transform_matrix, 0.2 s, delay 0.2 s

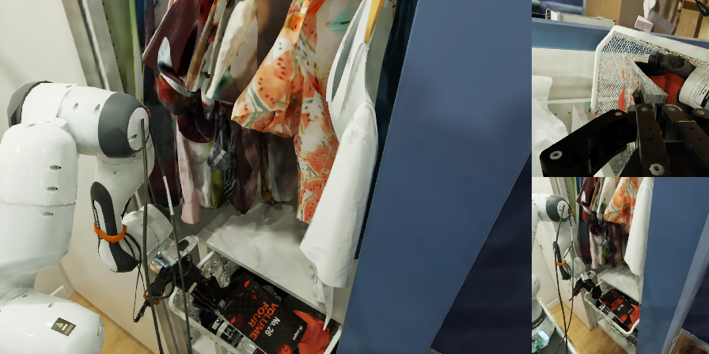R 360 -55 -8, 4 -92 -38, -16 37 -92, 6. Camera -31 -479 900, 61 47 -64, 61 -80 0
matrix: -0.986 -0.161 0.043 0.360 -0.100 0.367 -0.925 -0.055 0.133 -0.916 -0.378 -0.008; gripper: 0.006

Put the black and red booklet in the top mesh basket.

matrix: -0.982 -0.183 0.043 0.362 -0.112 0.392 -0.913 -0.057 0.150 -0.902 -0.405 -0.011; gripper: 0.045
